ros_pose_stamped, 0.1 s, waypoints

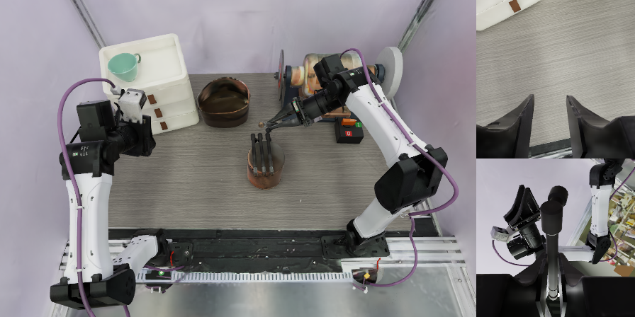R 260 -55 312, -8 86 -51, -84 -33 -43, 11. L 248 287 284, 73 -20 -65, -26 -97 0, 32. Camera -175 30 909, 49 2 -87, -4 -100 -4
right_pose: {position: {x: 0.2600, y: -0.0554, z: 0.3121}, orientation: {x: -0.772, y: 0.397, z: 0.267, w: 0.419}}
right_gripper: {position: 0.0109}
left_pose: {position: {x: 0.2482, y: 0.2868, z: 0.2842}, orientation: {x: 0.901, y: -0.117, z: 0.413, w: 0.056}}
left_gripper: {position: 0.0318}

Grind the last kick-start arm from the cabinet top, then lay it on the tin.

right_pose: {position: {x: 0.2689, y: -0.0557, z: 0.2806}, orientation: {x: -0.866, y: 0.304, z: 0.154, w: 0.367}}
right_gripper: {position: 0.0000}
left_pose: {position: {x: 0.2478, y: 0.2864, z: 0.2842}, orientation: {x: 0.901, y: -0.119, z: 0.414, w: 0.053}}
left_gripper: {position: 0.0324}
